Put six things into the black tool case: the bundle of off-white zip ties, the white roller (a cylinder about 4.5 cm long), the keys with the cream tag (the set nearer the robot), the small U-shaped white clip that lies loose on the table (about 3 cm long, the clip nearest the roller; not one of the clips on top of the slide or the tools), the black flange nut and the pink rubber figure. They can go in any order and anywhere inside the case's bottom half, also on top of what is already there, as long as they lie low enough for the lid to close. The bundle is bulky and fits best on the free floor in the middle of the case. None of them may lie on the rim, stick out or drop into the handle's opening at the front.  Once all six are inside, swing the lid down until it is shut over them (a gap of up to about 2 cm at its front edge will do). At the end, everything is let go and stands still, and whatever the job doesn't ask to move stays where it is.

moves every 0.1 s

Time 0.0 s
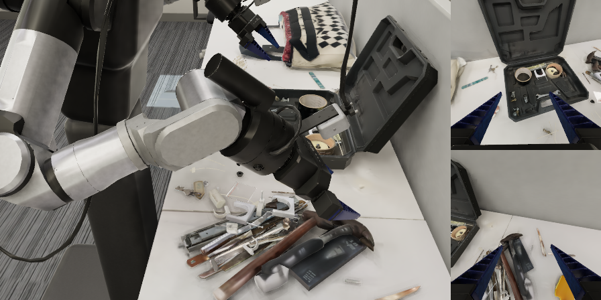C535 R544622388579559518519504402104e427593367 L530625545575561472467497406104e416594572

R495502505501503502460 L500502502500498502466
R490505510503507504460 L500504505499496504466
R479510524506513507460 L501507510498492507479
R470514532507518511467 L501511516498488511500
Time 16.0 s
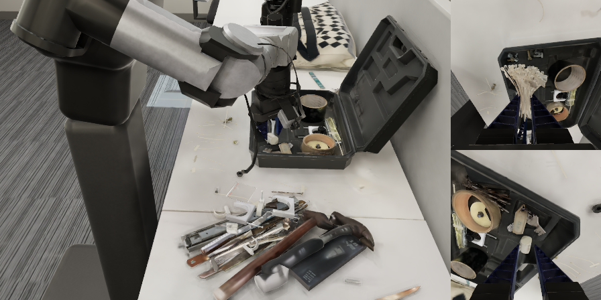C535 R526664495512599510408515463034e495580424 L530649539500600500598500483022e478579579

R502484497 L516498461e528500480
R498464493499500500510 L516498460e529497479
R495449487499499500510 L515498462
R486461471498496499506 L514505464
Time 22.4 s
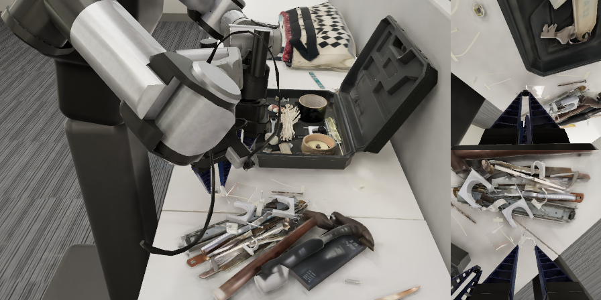C535 R489660438507599488421499439035e483578379 L502661466491598482591501459015e492595544

R502476501 L500476498
R502485501 L502484499
R501493500 L502493501
R502497500 L502497500
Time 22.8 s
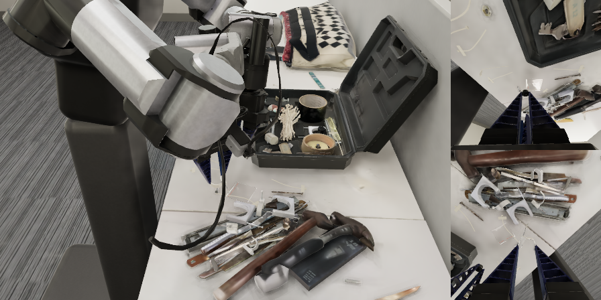C535 R489655438508599489421499439035e485575379 L501656466491598481591500458015e493594544

L501498501
L501498501
L501498501
hold
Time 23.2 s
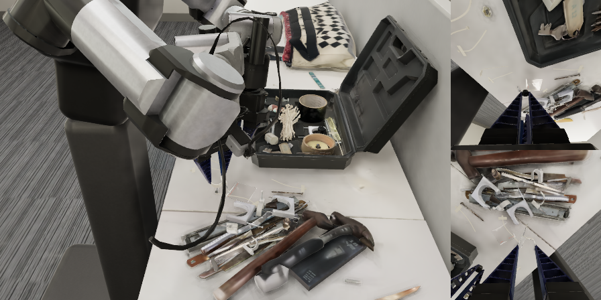C535 R489655438508599489421500439035e485575379 L502655466491598481591500459015e493593545

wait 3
R502499503 L504500508
R504499506 L507499516
R509499514501500498490 L515498533
R512499519 L520497546
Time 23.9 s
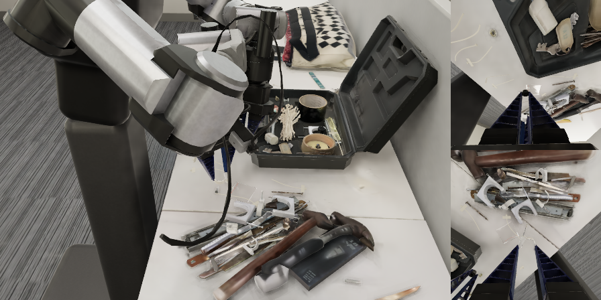C535 R492654442509599489420501439035e487575382 L506654476491598481591500458015e492591552

R517497526502500498490e515496521 L525497556
R520496531502500498490e517495525 L524496556
R522497532502499497490 L526496557
R522497533502500497490 L526497558
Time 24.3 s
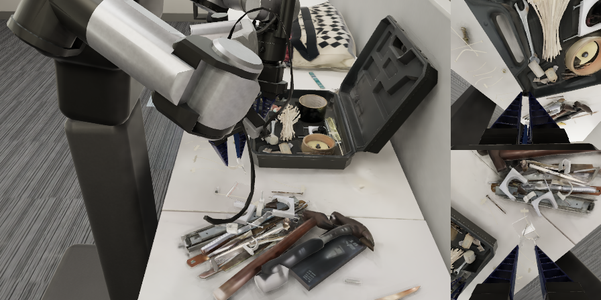C535 R500653454513599492421505439035e493575392 L517652499491598481590500457015e488583568

R523497534502500498490 L526498559
R522496535502500498490 L526498559
R522496534502500497490 L526497558
R522496534502500497490 L526497559e492491512
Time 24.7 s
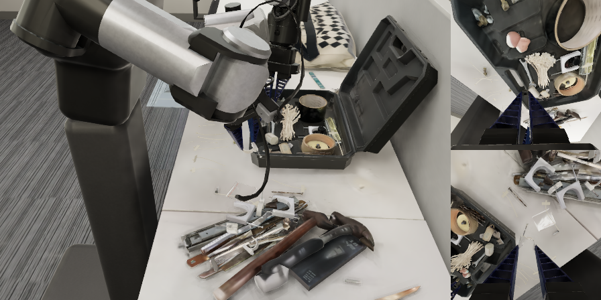C535 R509651467516599494421509439035e497575404 L528650523491598481590500457015e484576576

R522497533 L526498559e495494507
R523497534502500498490 L525500560
R522499534502500497490 L520514548
R522502533502500497490 L515526535
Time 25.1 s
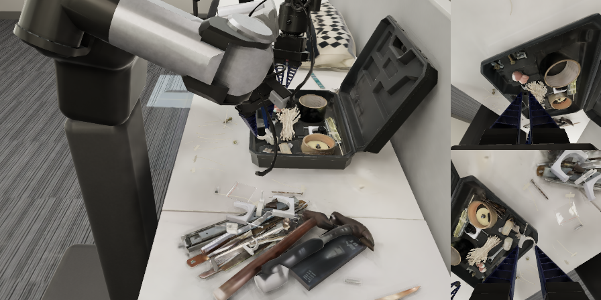C535 R518651481519598497422514440035e499574416 L538653544492598481591499458015e484575577

R516511525 L506536517
R512518516 L502539507
R506523508 L499529501
R502525503 L498518501
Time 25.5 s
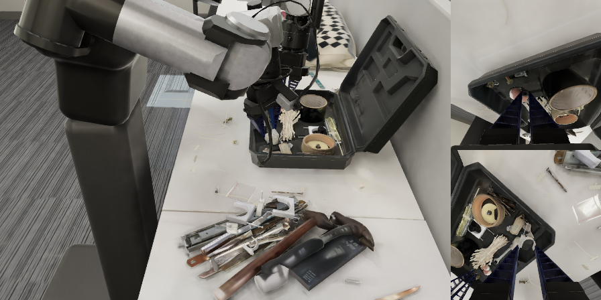C535 R523657487521598498422515440035e498576423 L539665547492598481591500459015e485579573

R499521500 L499510501500500500514
R498516500 L498507500500500500513
R499510500500500499514 L498504501500500500510
R499507500500500499513e501497500 L498503501
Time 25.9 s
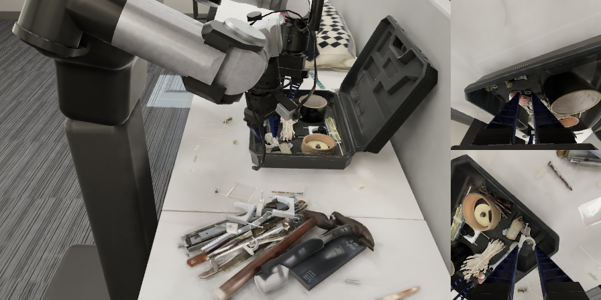C535 R523663487521598498421516440040e497578424 L539667547492598481591499459027e485580573

R498503501500499500511e503495500 L499494500
L499485500
R501492499 L500476500
R500484499 L500473500
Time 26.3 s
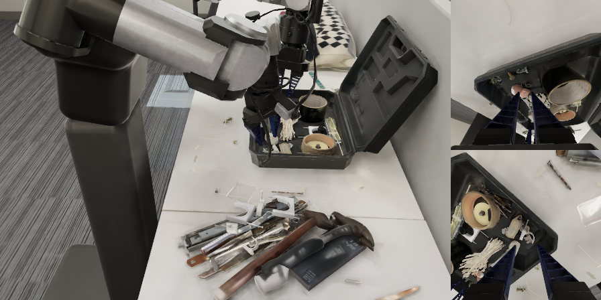C535 R522661487521598497422515440047e498576423 L539660547492598481591500459027e485577575

R503464495501499499515 L500472502
R505450490501499499516 L500471504
R511455481500491491509 L500473510
R513467475499482484500 L499475514
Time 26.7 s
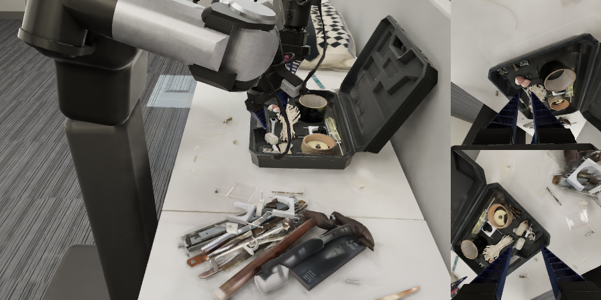C535 R526644481530595500429522433062e501567414 L539648550492598481591500459027e484572579

R513477465498479483500 L498481520
R515480463498479483500 L498486524
R519482466498480483500 L496491528
R520484471498479483500 L496493529
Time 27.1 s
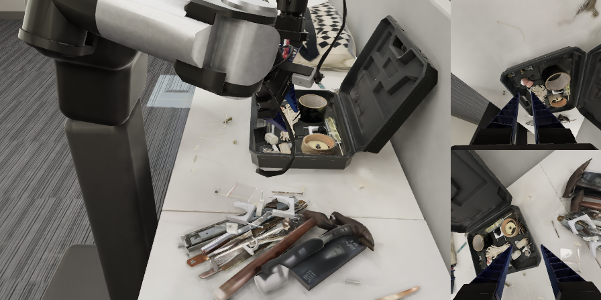C535 R535634466553584509460535415062e498561394 L538642559492598481591499458027e482567582

R527486476498480483500 L496494530
R532488481498480484500e481497461 L496494530
R541488489498480483500e483501469 L496494530
R546489494499482483500 L496494530
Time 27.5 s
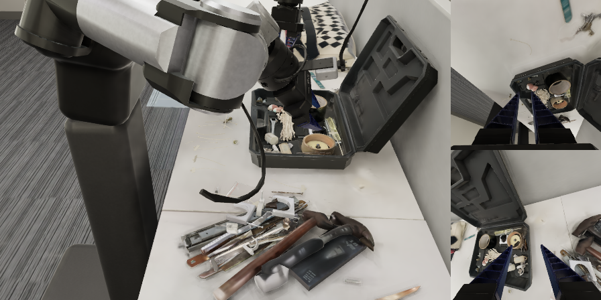C535 R550628461568569526497538407062e492558380 L537639571492598481591499458027e481564584

R551490497499482483500 L496493529
R553492497498482483500 L497492529
R554492498498482483500 L497493526
R554493498498481483500 L498494524
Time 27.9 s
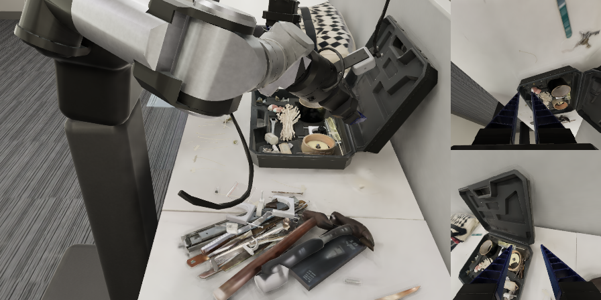C535 R572623461573551546534532411062e490557377 L536636582492598481591499458027e481561584

R552493497497482484500e503508507 L498496519e505490499
R550492498498484484500e508508515 L498497516e504491499
R537493498500489489500 L498499513
R524499496498493493500 L499500508
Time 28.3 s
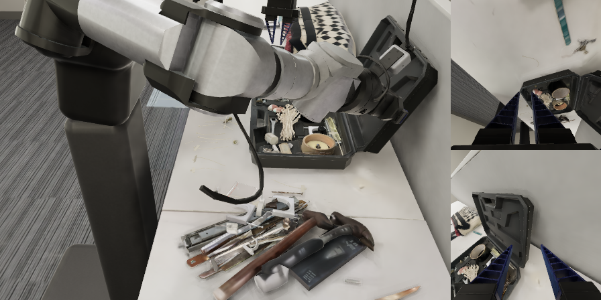C535 R589619461570538560556521420062e493559381 L536634588492598481591499458027e482559584

R511500500499496496500 L499501504
R503502500 L499501501
R500502500 L498501500
R499502501 L499501500
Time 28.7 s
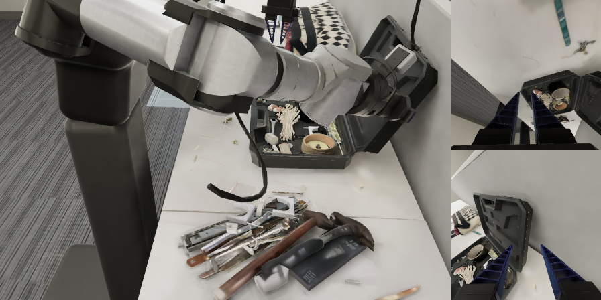C535 R591619460570537561558520421062e493560383 L536634588492598481591499458027e483559584

R499502501 L499502500
R499502501 L499502501
R499502501
hold
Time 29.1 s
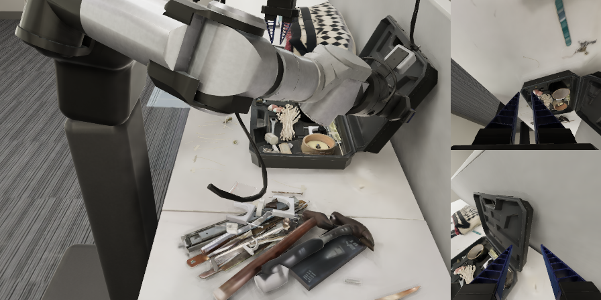C535 R591619461570537561559520421062e493560383 L536635588492598481591499459027e483559584

hold
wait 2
R503501502
R505503504
R510505510
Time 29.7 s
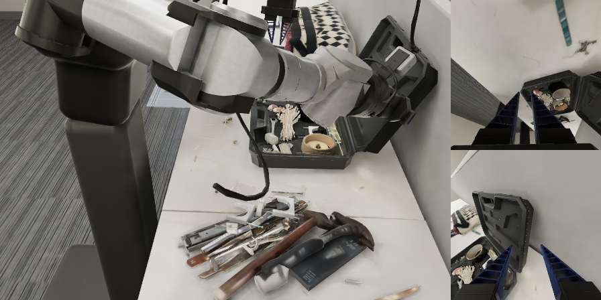C535 R592620461570537561559520421062e494561384 L535635588492598481591499458027e483559583

R515507514
R519508517
R521509517
R518507513
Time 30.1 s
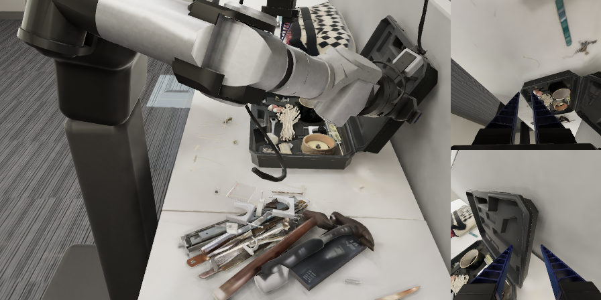C535 R599625469569537562559520422062e499564397 L535635588492598481591499458027e483559583

R514504508
R512503505
R511503508
R500499506496497496500
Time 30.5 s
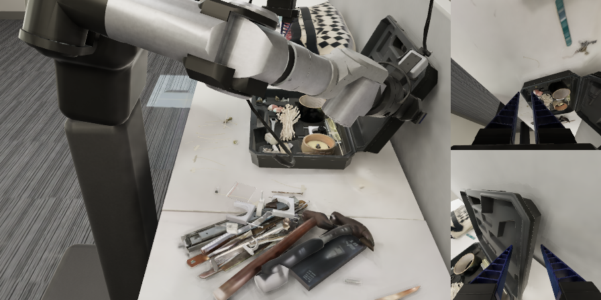C535 R603627473569537562560518422062e500566404 L535635588492598481591499458027e483559583

R490494503492494493500
R483491501492491491496
R479490502491488489500
R475489503492486489500
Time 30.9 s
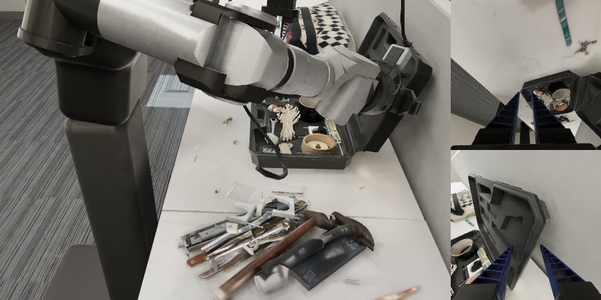C535 R596624472566537566571497430059e498564396 L535635588492598481591499458027e483559583

R473488504493485490500
R472488504493485490495
R470487504492485490495
R467486504492486489500
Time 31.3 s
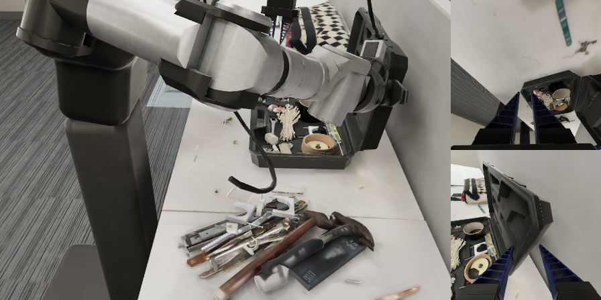C535 R587620471558536573581480445056e496561388 L535635588492598481591499458027e483559583

R465486504492487488500
R463488503492488488500
R463490501492489489500
R463495500492490489500
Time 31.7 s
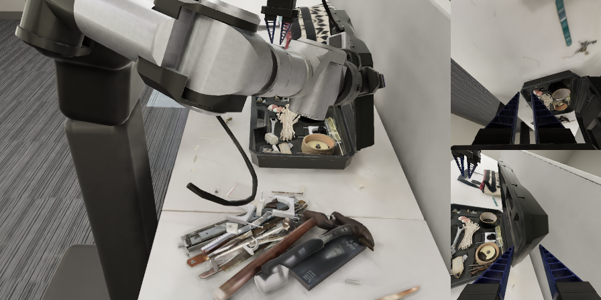C535 R571615472551537578583456466055e490557378 L535635588492598481591499458027e483559583

R463500499491491489500
R462505499491491489500
R463508499491491489500
R465514501491491490500
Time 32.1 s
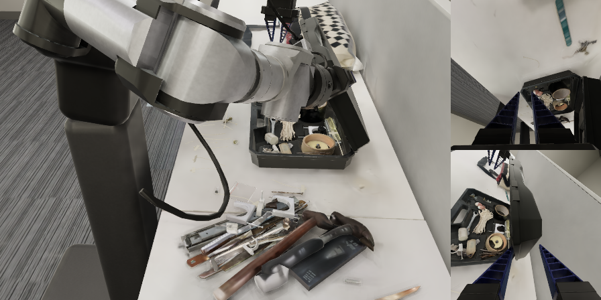C535 R556618472547540579578439485055e486556372 L535635588492598481591499458027e483559583

R468516503491492490500
R470519504491492490500
R472521504491492489500
R474524504491492489505e495516499
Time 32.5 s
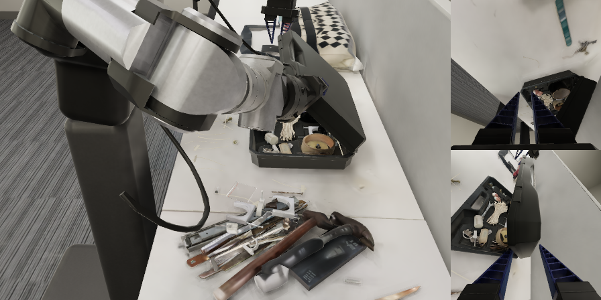C535 R544626474544544578567426504056e484559370 L535635588492598481591499458027e483559583

R475527504491492490505
R479527504491493490507
R481527505491492489500
R483527504492492490505
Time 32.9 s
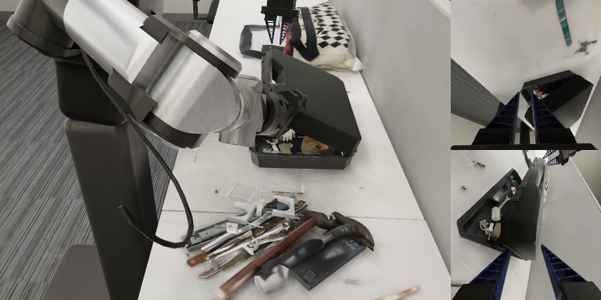C535 R536638476542548577553418522064e483566372 L535635588492598481591499458027e483559583

R486526504492493491500
R490522503493494492500
R492520503494494492500
R494517502495495493500
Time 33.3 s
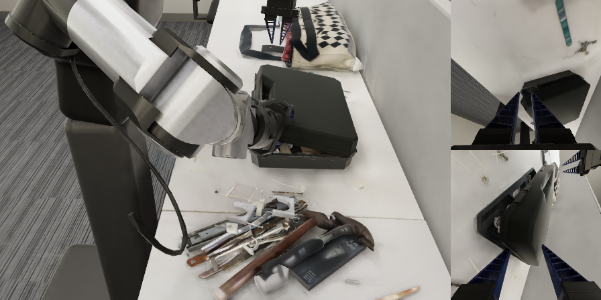C535 R531648477541551576540415535066e483571374 L535635588492598481591499458027e483559583

R495515501495496494500
R496512501496496494500
R497510500498496494500e492513500
R496505496499498497500e490509495
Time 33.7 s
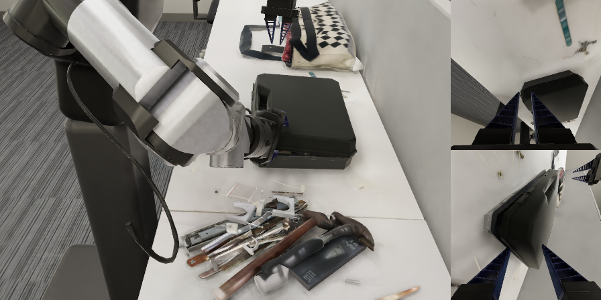C535 R529653477540552575531415542067e481575375 L535635588492598481591499458027e483559583

R496500493
R496497491
R496497491
R493493485
